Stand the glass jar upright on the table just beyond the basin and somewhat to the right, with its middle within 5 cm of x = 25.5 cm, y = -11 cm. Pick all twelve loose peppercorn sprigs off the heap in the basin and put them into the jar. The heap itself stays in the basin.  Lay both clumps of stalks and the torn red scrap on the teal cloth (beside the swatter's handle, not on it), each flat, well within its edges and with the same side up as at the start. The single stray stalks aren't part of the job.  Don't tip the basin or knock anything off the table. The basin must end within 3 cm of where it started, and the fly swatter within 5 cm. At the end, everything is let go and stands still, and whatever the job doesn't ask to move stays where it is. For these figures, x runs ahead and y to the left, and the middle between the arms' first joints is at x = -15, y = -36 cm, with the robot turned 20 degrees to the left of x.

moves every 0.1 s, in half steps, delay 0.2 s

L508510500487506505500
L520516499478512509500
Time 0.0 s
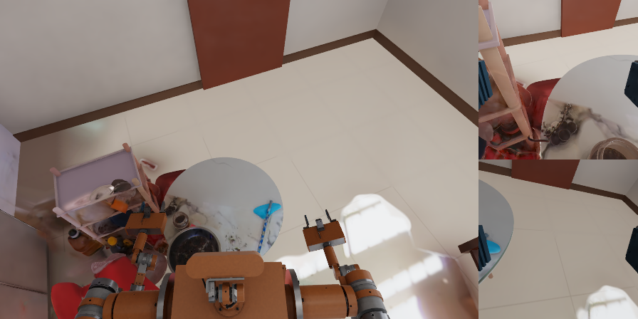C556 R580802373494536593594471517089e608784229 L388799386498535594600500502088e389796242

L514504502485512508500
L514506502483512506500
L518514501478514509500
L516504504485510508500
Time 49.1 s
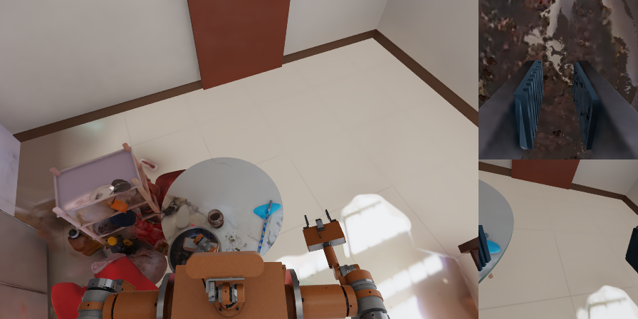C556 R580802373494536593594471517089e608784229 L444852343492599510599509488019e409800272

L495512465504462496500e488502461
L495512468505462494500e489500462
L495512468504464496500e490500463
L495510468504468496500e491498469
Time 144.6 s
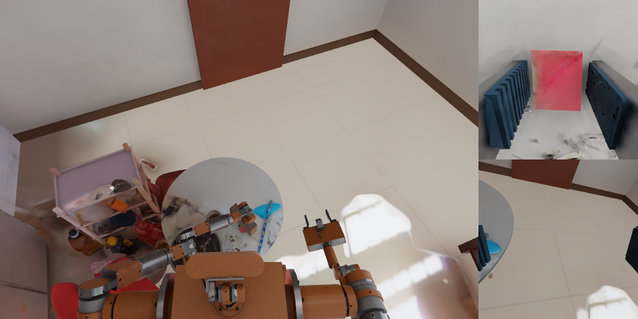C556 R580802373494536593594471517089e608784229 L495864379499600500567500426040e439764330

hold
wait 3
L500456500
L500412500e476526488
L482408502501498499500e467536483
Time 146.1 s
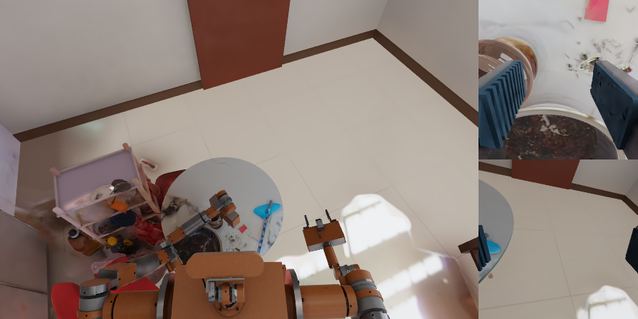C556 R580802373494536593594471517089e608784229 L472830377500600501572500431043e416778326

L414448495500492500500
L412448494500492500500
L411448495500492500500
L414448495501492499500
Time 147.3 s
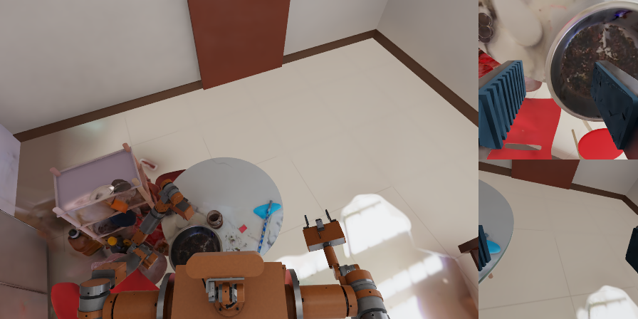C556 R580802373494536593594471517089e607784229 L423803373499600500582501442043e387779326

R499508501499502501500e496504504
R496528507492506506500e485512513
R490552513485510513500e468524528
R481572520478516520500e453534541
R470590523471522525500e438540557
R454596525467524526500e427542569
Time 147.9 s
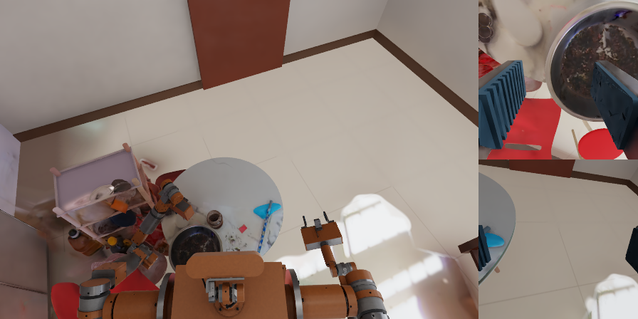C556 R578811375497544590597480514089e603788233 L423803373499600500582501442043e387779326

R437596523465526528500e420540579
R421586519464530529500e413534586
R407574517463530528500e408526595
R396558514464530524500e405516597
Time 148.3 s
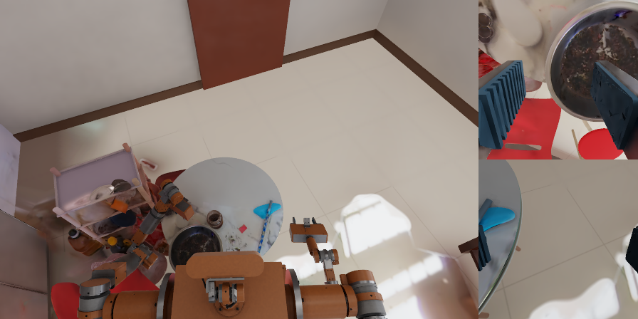C556 R568833379502567575600501496089e587796248 L423803373499600500582501442043e387779326

R391538507465530519500e407506596
R391516504469528515500e412498593
R398500500471526511500e418490587
R409486497475522506500e424484577
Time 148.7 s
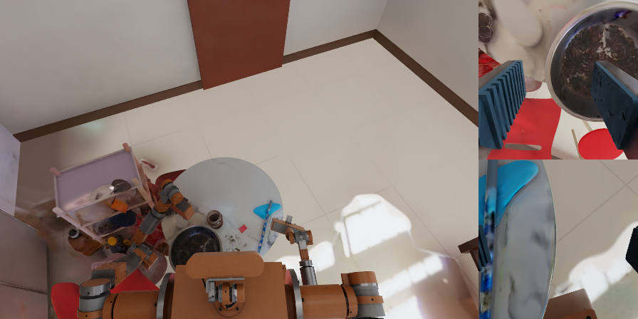C556 R547846379505586551594512470089e568799267 L423803373499600500582501442043e387779326

R424476497482520502500e435480565
R439474495486518500500e448480552
R455478496489512500500e461484538
R472486498494506500500e477490522
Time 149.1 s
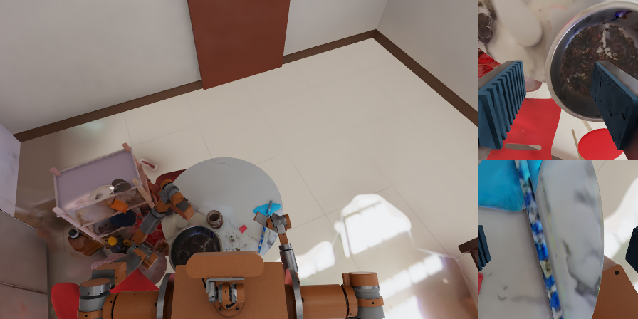C556 R530844378510594533587508451089e553796283 L423803373499600500582501442043e388779326

R490492502e490496507
hold
hold
hold
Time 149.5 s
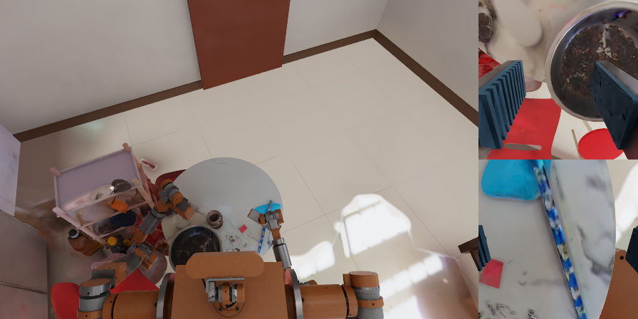C556 R525841377511595529585506447089e548794287 L423803373499600500582501442043e388779326

hold
R496504502e499498504
R480516506494504503500e493494516
R464530512490508507500e485488533
R447538518490510510500e483484544
R440544517486514512500e480480553
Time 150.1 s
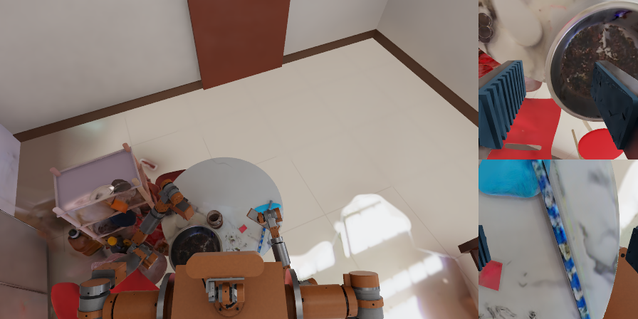C556 R523844378511596526584505445089e547793290 L423803373499600500582501442043e388779326

R434544515483514512500e478474559
R431542509483514509500e475470559
R435538502483516509500e476470557
R440530496483516509500e479470552
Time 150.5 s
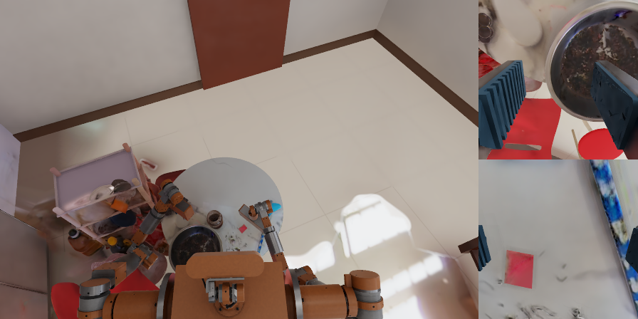C556 R509854381505599514577506436089e543788301 L423803373499600500582501442043e388779326

R452524493485514505500e481472543
R464516494489510503500e485478533
R479508496494506503500e492488517
R493502499e497496506
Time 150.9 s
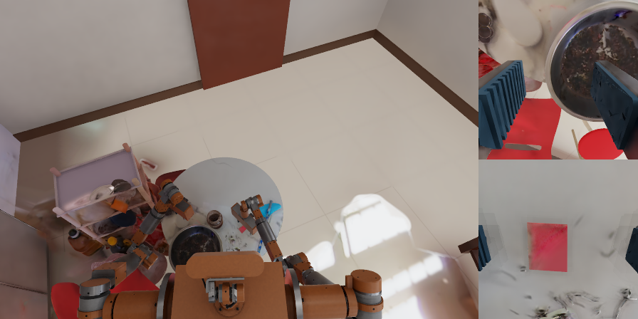C556 R498861379500600502569501428089e538783310 L423803373499600500582501442043e388779326

hold
hold
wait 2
R500504500500502500460
R499508501500504500460
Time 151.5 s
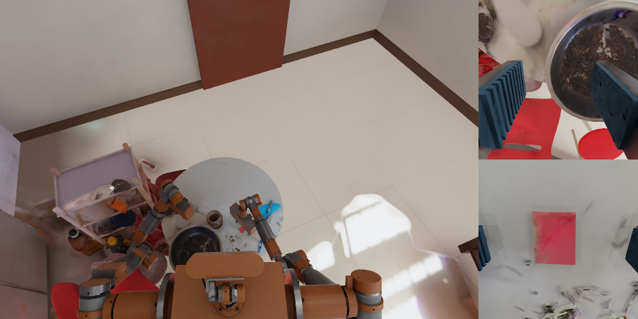C556 R496862379500600501568501426089e538781312 L423803373499600500582501442043e388779326

R499508501500504500467
R500506500500504500479
R500508500499504499492
R499508501
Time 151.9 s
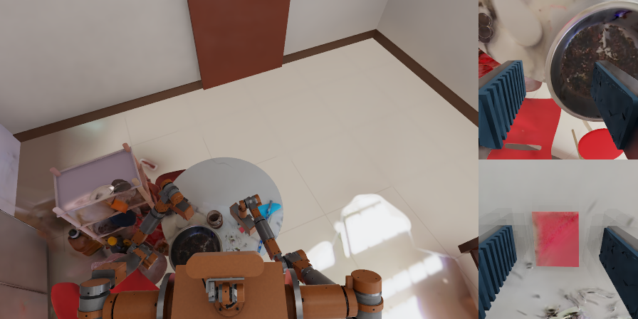C556 R495863379499600500566501424052e538781313 L423803373499600500582501442043e388779326

hold
R500504500
R500504500
R500504500
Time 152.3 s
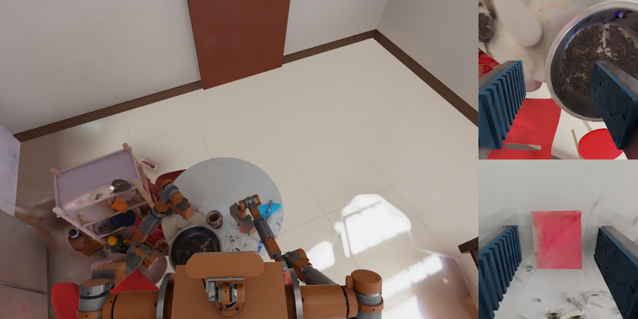C556 R495864379499600500565500424047e537781313 L423803373499600500582501442043e388779326

R501506501
R500506500
R500504500
R501504501
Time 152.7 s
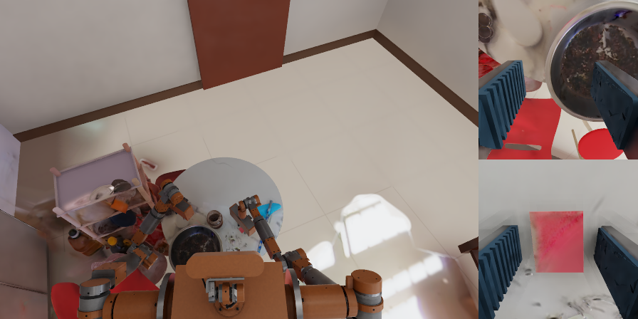C556 R495865379499600500565500424047e537780314 L423803373499600500582501442043e388779326

R500500500
R500500500
hold
hold
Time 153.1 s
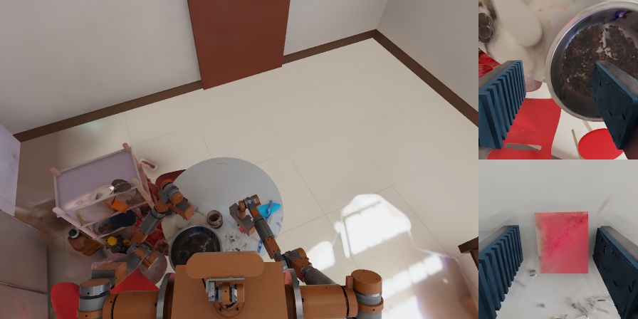C556 R495865380499600500564501423046e537780314 L423803373499600500582501442043e388779326

R500500500500500500478
R500500500500500500478
R500500500500500500487
R500500500500500500493
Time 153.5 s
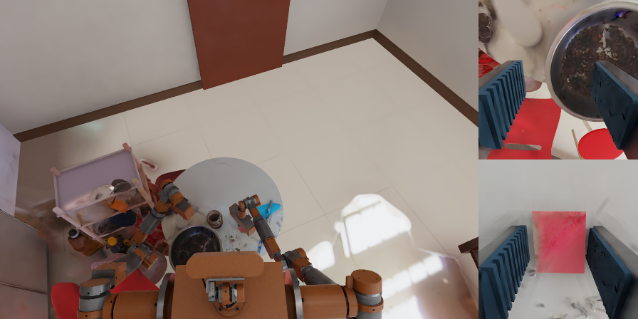C556 R495865380499600500564501423034e537780314 L423803373499600500582501442043e388779326

R500486500500500500493
R500472500500500500493
R523450525500516500490
R549432547500532500490
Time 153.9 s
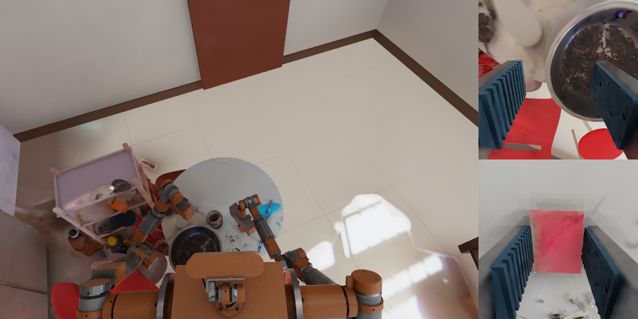C556 R495864380499600500564500423031e537780314 L423803373499600500582501442043e388779326

R532460533501520501504
R507492510
R499500499499500499490
hold
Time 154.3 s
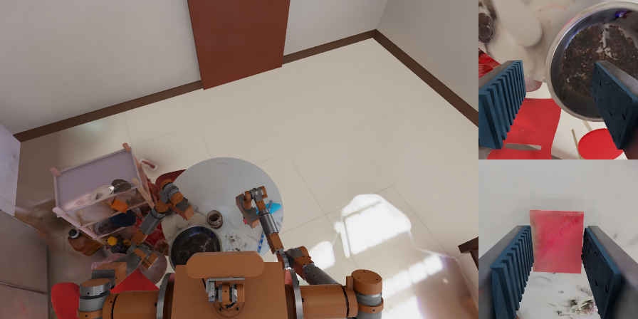C556 R502854386499600501552501415031e539780316 L423803373499600500582501442043e388779326

R500500500500500500504
hold
R500500500500500500490
hold
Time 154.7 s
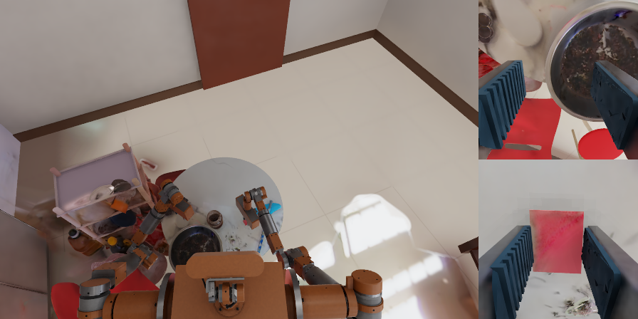C556 R501854385499600499553500415031e539780316 L423803373499600500582501442043e388779326

R501500501500502500504e500500500
R506502505500510500500e503500503
R510504510500518500490e507500507
R515508514500526500490e509498511
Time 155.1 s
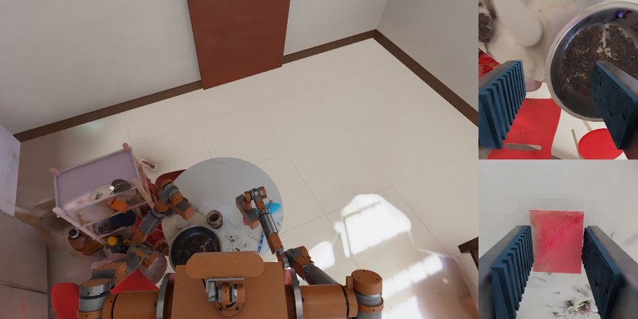C556 R501855385499600499551500414031e539780317 L423803373499600500582501442043e388779326

R518508519501534499504e510496515
R522508523501540499500e513496518
R525508526500544500490e516494521
R528508526500548500490e516492524
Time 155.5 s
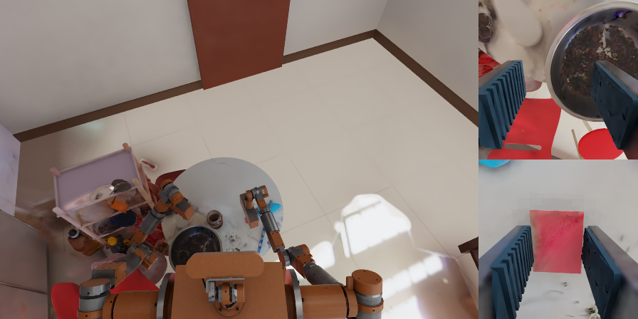C556 R504856388500600500531500405031e541779319 L423803373499600500582501442043e388779326

R529508527501550499504e516492524
R529508527500550500500e516492524
R529506527500550500490e516490524
R526506528500550500490e516490524
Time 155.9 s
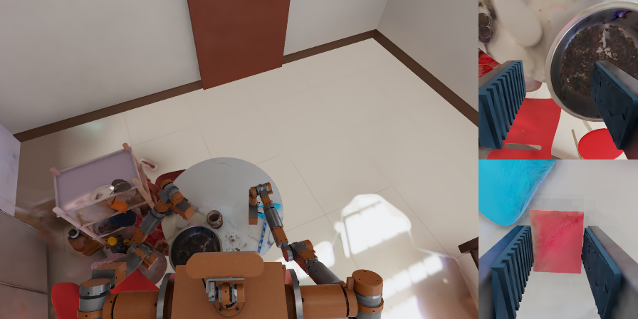C556 R510858394501600500494500400031e544778323 L423803373499600500582501442043e388779326

R526506525500546500504e516490521
R525504523500542500500e515492517
R520502519500536500490e513494515
R516502515500530500490e512496511
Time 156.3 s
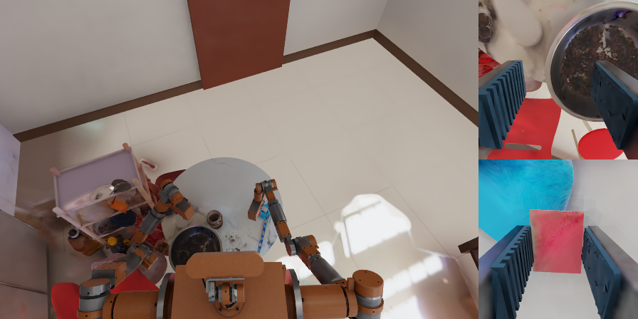C556 R516859399501600500458500409031e547776328 L423803373499600500582501442043e388779326

R513502512500522500504e507496507
R507500507500512500500e504500504
R503500503500504500490e503502500
hold
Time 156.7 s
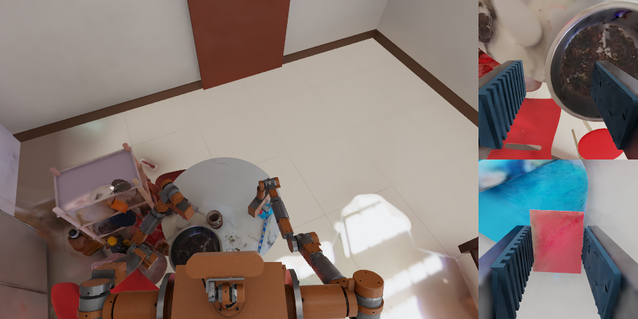C556 R519860401500600500441500420031e549774331 L423803373499600500582501442043e388779326

R500500500500500500504
hold
R500500500500500500490
R503504500
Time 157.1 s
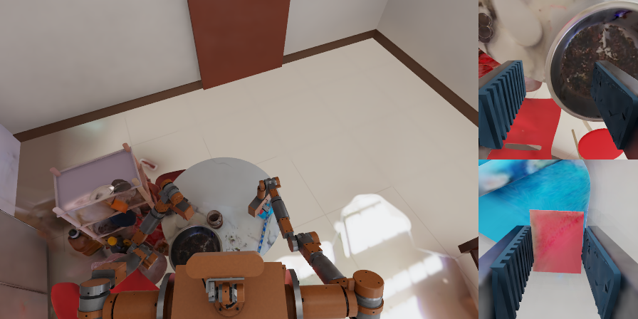C556 R519860402500600500440500420031e550774331 L423803373499600500582501442043e388779326

R504506498501500501504
R506506497
R504506498500500500490
R504508498
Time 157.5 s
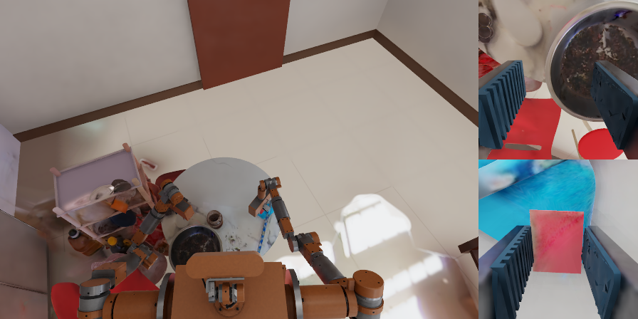C556 R520860402500600501440501420031e550775331 L423803373499600500582501442043e388779326

R504506498500500500504
R503506500
R501508499500500500490
R501508499
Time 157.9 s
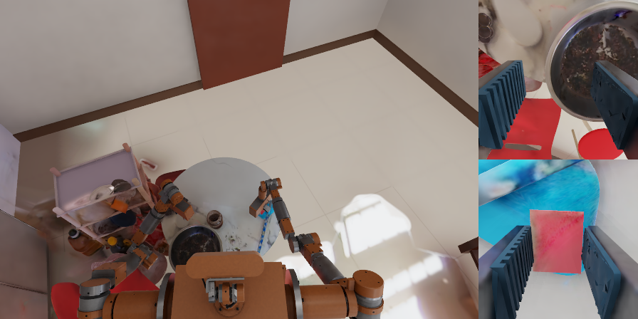C556 R521861402500600501439501420031e550775330 L423803373499600500582501442043e388779326

R503508500500500500504
R503506500
R500502500500500500490
hold
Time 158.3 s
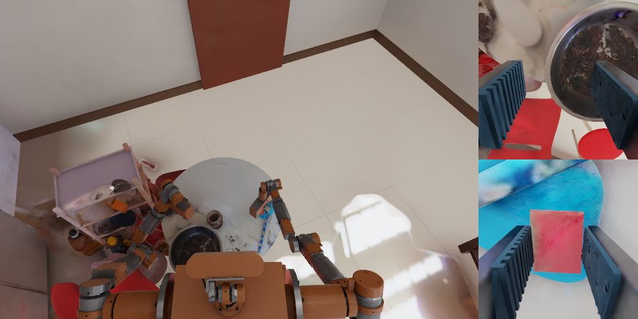C556 R521863402500600501439501420031e551775330 L423803373499600500582501442043e388779326

R500500500500500500504
hold
R500500500500500500514
R500500500500500500508
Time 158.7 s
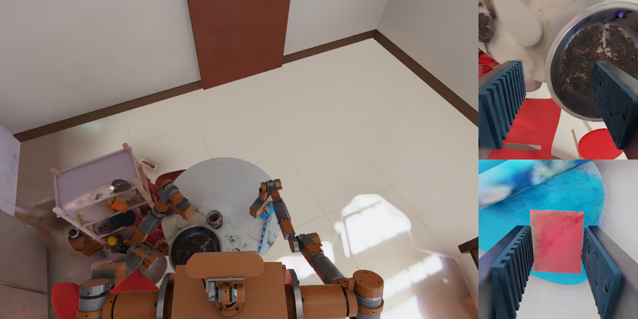C556 R521863402500600501439501420031e551775330 L423803373499600500582501442043e388779326

hold
hold
hold
hold
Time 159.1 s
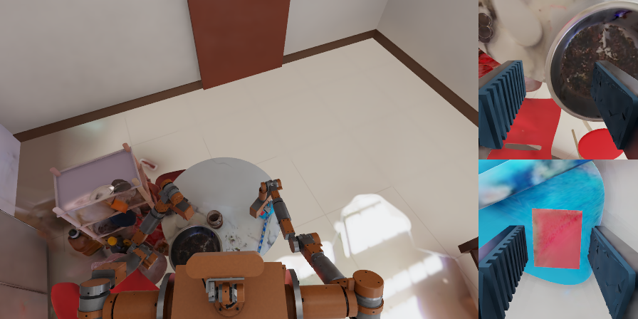C556 R521863402500600501439501420039e551775330 L423803373499600500582501442043e388779326

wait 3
R500482500
R500464500
R481454474501484499500
R463448449501468499500
R454450438500464500500
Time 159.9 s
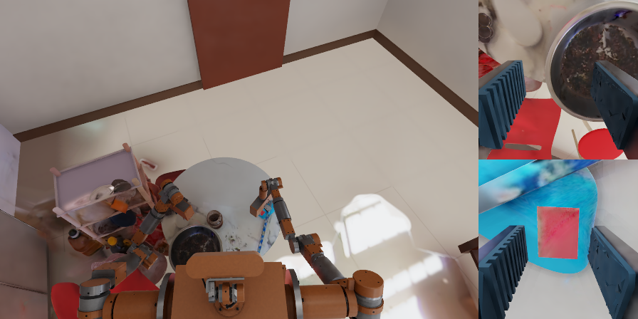C556 R522858401501600501441501419039e550776329 L423803373499600500582501442043e388779326

R457450438500464500500
R476474464501482501500
R494496492
hold
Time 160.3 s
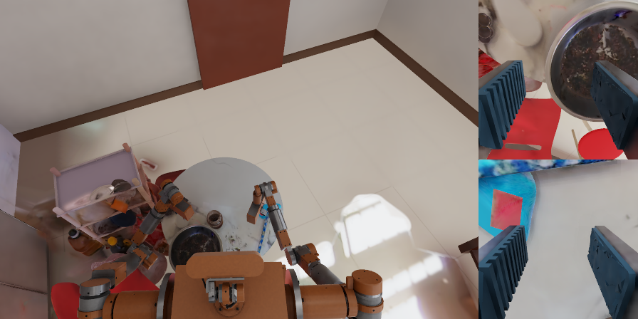C556 R513848389501600501463501407039e547782320 L423803373499600500582501442043e388779326

hold
hold
R487512479499490499500e497506489
R451540429500466497500e487520452
R414562372500444497500e478534413
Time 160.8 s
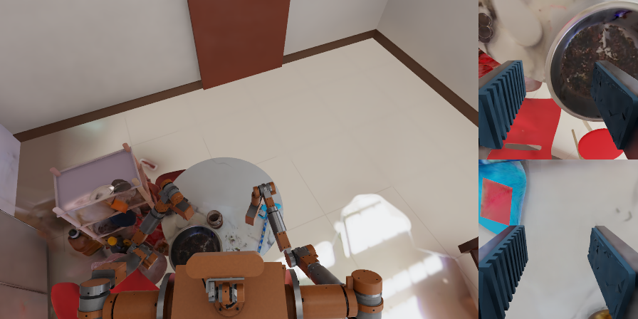C556 R511848388500600501465501406039e546783316 L423803373499600500582501442043e388779326

R392564335499434499500e473534392
R398548340497438503500e477526399
R430528387497460503500e485514431
R473510453499486501500e494506472
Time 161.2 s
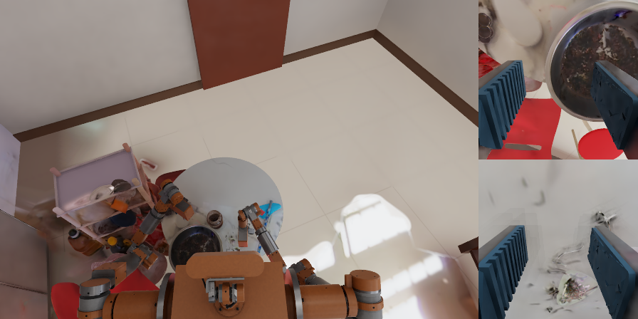C556 R494860361501600501505501400039e543788302 L423803373499600500582501442043e388779326

R497502492
hold
hold
hold
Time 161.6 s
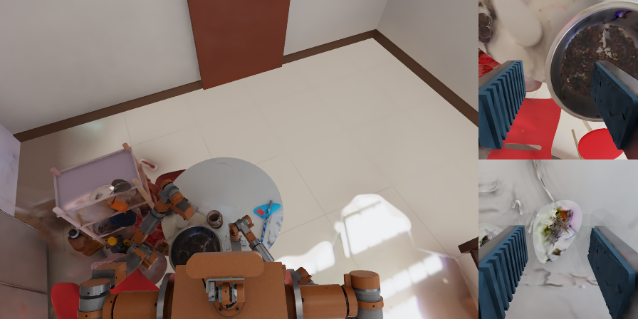C556 R487862350499600500517500402039e541790294 L423803373499600500582501442043e388779326

R501502501500504500500
R504506501500510500500
R504506501500512500500
R504506501500514500500
R503504500500508500500
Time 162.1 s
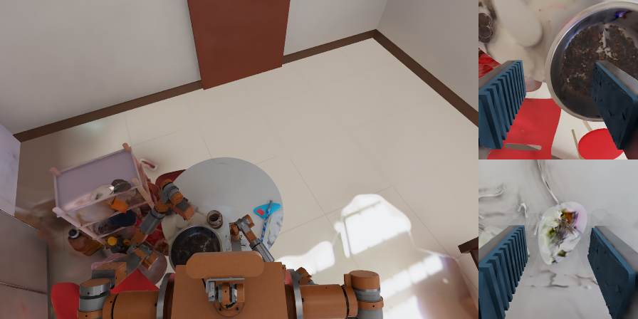C556 R487862351499600501514501401039e541790294 L423803373499600500582501442043e388779326

R501506499500506500500
R503508500500508500500
R503506500500508500500
R503506500
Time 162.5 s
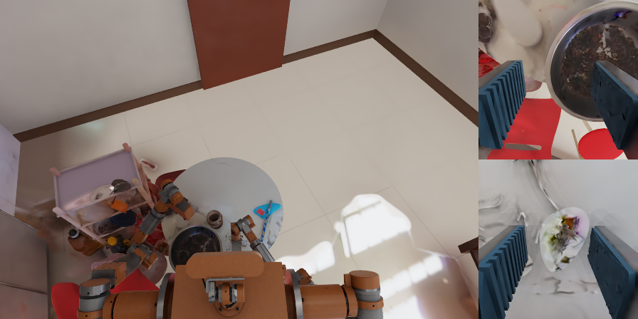C556 R488863351499600501507501400039e541790293 L423803373499600500582501442043e388779326

R503506500
R500506500
R500506500
R500506500
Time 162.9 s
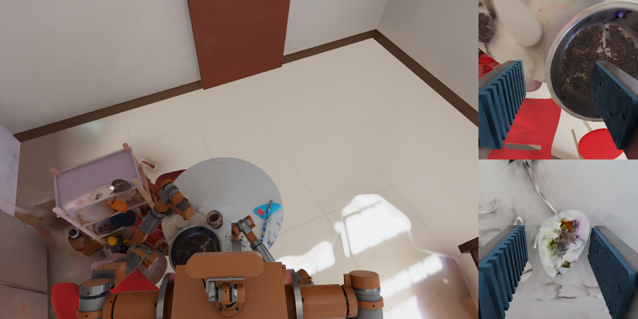C556 R488864351499600501505501400039e541790292 L423803373499600500582501442043e388779326

R500506500
R500506500
R500500500
R500500500
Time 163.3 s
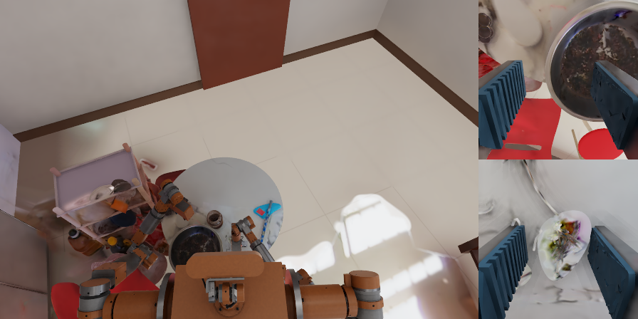C556 R488865351499600501504501400039e541790293 L423803373499600500582501442043e388779326

hold
R500500500
R501498499
R501496499
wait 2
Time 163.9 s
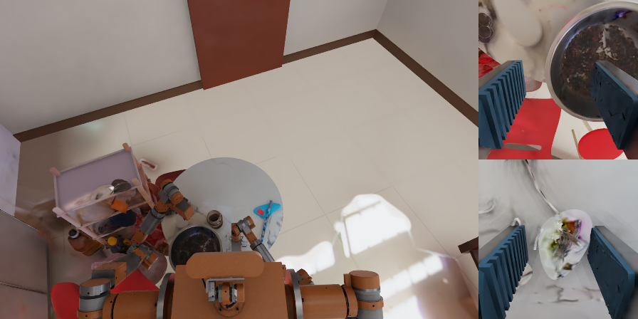C556 R488865351499600501504501400039e541790292 L423803373499600500582501442043e388779326

hold
R501502501500500500473
R500500500500500500473
R500500500500500500482
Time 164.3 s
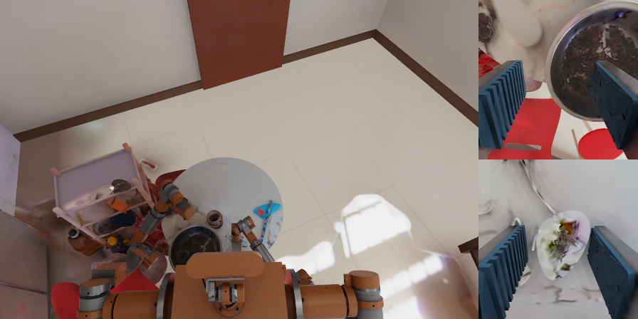C556 R488865351499600501504501400034e541790292 L423803373499600500582501442043e388779326

R501500501500500500493
R500500500500500500493
R500500500500500500493
hold
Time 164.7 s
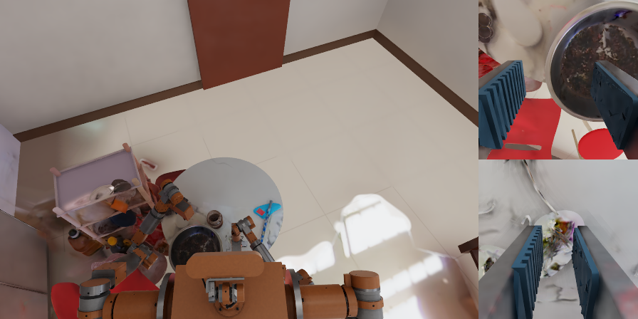C556 R488865351499600501504501400018e541790293 L423803373499600500582501442043e388779326

hold
R500486500
R500472500
R523456528500486500490
R550446555500472500490
R560442568503472500504
R560442565503472500500
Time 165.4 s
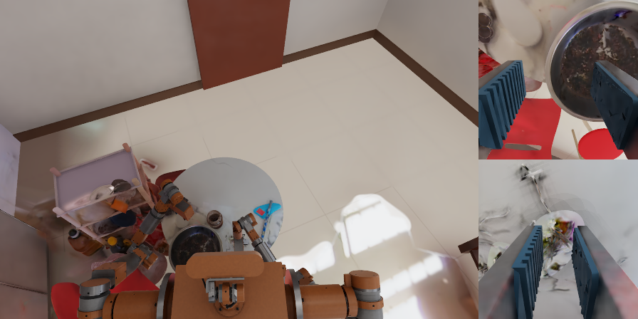C556 R492858353500600499512499401018e543790295 L423803373499600500582501442043e388779326

R558442566500470500490
R558442566500470500490
R534466540503484500504
R510492512
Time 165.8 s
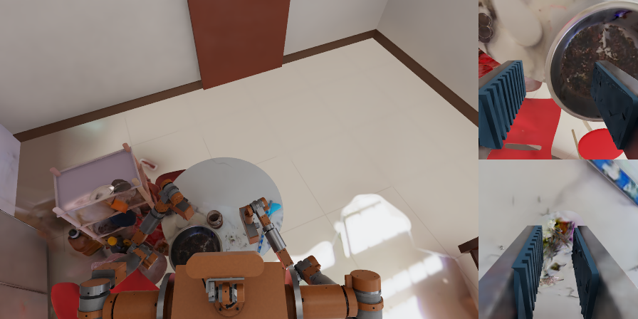C556 R505846367499600500535500406018e551790307 L423803373499600500582501442043e388779326

R500500500500500500490
hold
R500500500500500500504
R507506510e503498506
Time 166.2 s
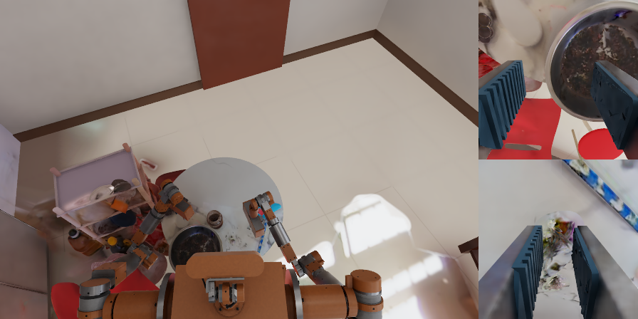C556 R508843372500600501539501408018e554789311 L423803373499600500582501442043e388779326

R526520536499498499490e512492522
R553534569e522486543
R576544594500498497504e531478557
R591546605500496497500e537472565
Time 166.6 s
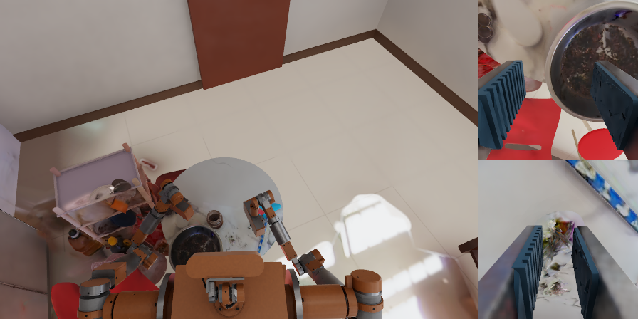C556 R511846376499600500540500408018e556787314 L423803373499600500582501442043e388779326

R599542605499496499490e540466568
R602534596500498500504e541464564
R591526581e537466554
R571518559500502503490e528470543
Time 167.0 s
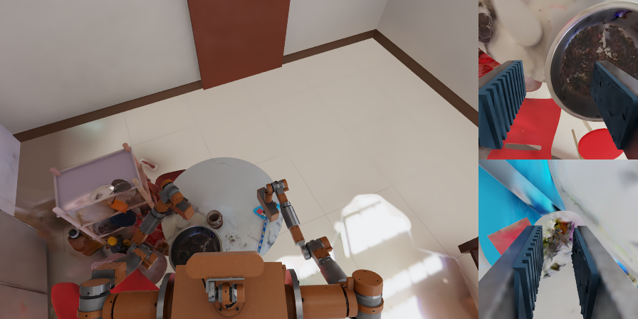C556 R530857398501600500543500410018e563782327 L423803373499600500582501442043e388779326

R542508534500502503504e518482525
R517502514e507492510
R502498504
hold
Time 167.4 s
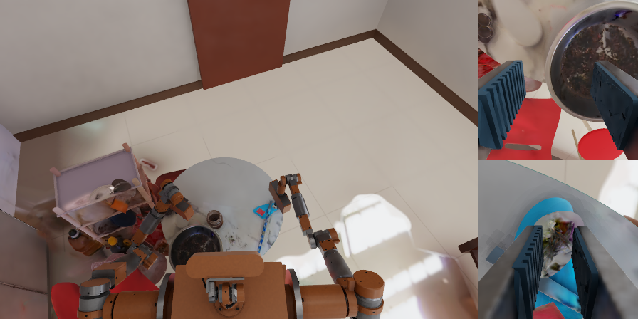C556 R544860409500600500542500409018e569777335 L423803373499600500582501442043e388779326

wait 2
R499504501
R496506502
R496506502500498500500
R496506502
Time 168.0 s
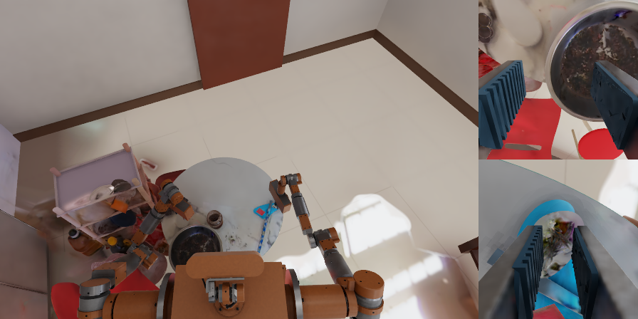C556 R544861409500600500542500409018e569776335 L423803373499600500582501442043e388779326

R496508502
R496506502
R499504501
R500506500
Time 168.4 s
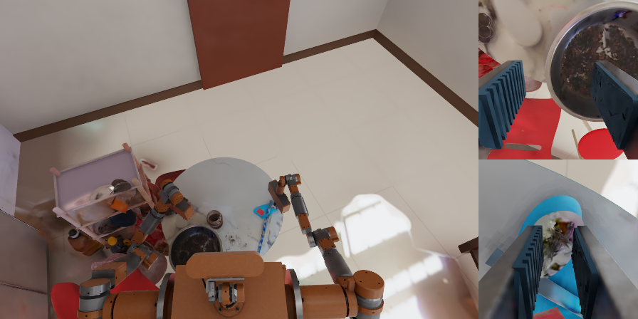C556 R543862410499600500542501409018e568776336 L423803373499600500582501442043e388779326

R500508500
R499508501
R499504499
R499500499
